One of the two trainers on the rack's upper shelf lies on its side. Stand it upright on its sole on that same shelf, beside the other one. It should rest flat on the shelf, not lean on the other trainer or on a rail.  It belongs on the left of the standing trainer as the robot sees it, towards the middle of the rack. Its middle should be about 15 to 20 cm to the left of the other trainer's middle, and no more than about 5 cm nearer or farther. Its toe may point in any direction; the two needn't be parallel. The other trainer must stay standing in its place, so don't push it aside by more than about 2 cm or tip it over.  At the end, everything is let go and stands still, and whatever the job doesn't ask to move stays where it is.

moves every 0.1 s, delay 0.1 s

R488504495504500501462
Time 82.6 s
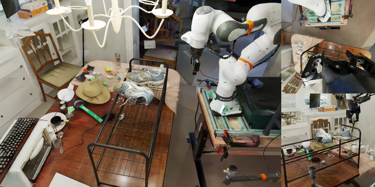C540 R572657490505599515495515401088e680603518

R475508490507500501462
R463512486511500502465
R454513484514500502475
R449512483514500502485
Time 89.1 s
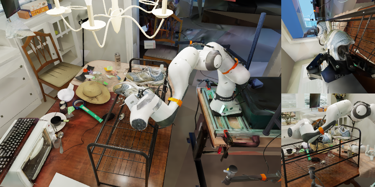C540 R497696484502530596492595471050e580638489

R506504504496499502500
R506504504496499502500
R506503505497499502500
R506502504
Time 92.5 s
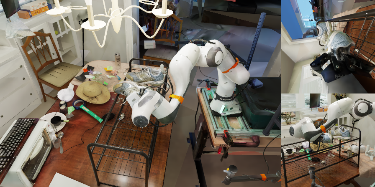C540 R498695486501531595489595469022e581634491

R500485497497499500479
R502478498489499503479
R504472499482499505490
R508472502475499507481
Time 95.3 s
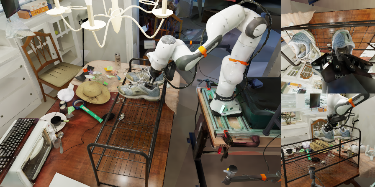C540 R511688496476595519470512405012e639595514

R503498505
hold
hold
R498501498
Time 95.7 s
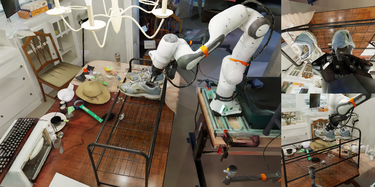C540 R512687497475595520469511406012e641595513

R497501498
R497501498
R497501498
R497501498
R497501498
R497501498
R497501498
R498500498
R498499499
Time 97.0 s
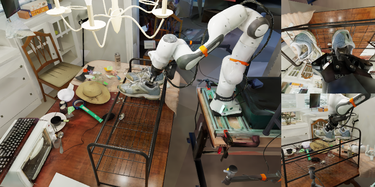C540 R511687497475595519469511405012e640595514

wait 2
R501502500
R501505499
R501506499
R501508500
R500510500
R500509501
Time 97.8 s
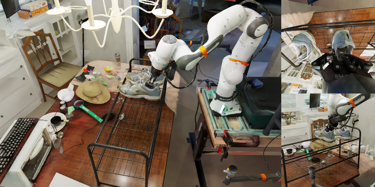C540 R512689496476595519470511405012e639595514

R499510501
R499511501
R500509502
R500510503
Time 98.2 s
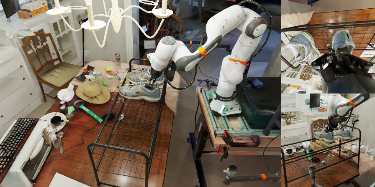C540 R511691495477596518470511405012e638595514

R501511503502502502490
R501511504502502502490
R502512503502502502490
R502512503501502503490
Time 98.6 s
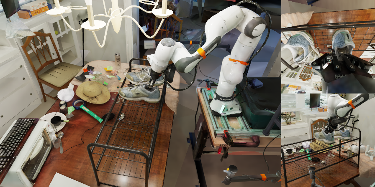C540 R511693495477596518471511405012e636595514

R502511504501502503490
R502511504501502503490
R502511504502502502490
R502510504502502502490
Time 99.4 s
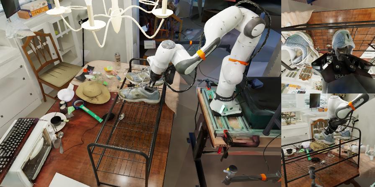C540 R511695496476595518471511405012e636595514

R500500500500500500490
hold
hold
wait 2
R500500500500500500533
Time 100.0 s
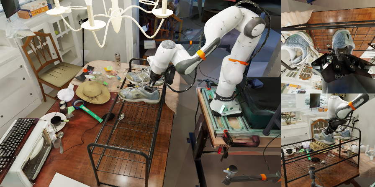C540 R511695496476595519471511405012e636595514

R501500500500500500533
R501500500500500500532
R502501501500500499522
R505491500500500499513
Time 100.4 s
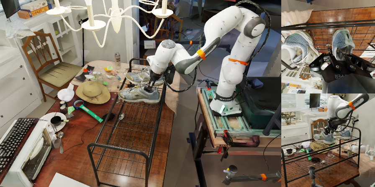C540 R510694495475595518471511405041e636595514

R507479499
R511460497
R516444497
R525436496
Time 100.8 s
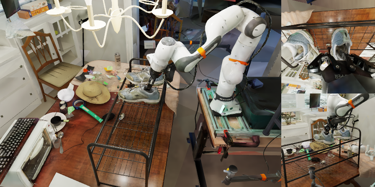C540 R510689495476595518471510405044e638595514

R532434496
R534447497
R534460499
R525479501
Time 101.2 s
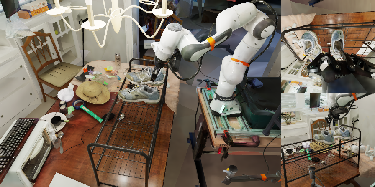C540 R518669492475595518472511405044e649595512

R517491503
R510500504
R508504504
R507505504
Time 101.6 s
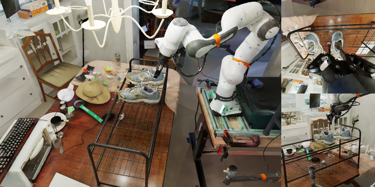C540 R520666492475595519472511405044e653595512

R507505503
R506504502
R505502501
R504500500
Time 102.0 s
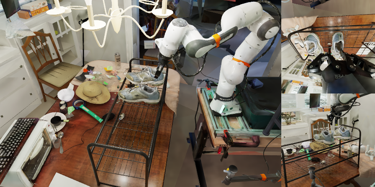C540 R521667493476595518471511405044e653595512

R503499500
R502498501
R501498501
hold
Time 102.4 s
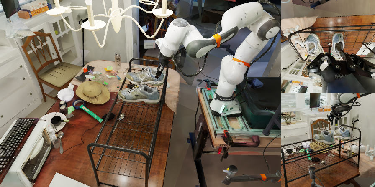C540 R522667493476595518471511405044e654595512

hold
hold
hold
hold
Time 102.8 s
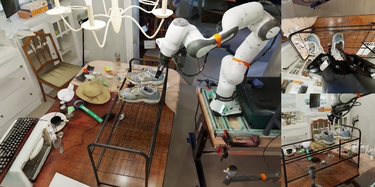C540 R522667493476595518471511405044e654595512

hold
hold
hold
hold
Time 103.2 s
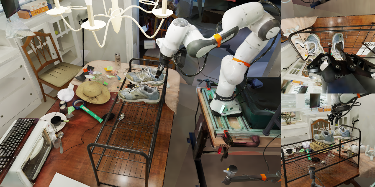C540 R522667493476595518471511405044e654595512

hold
hold
hold
hold
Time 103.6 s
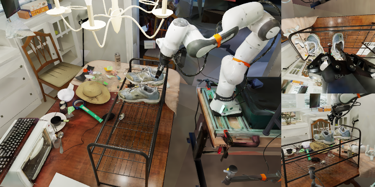C540 R522667493476595518471511405044e654595512

hold
hold
hold
hold
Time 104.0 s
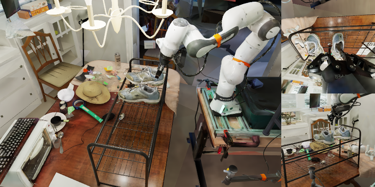C540 R522667493476595518471511405044e654595512

done
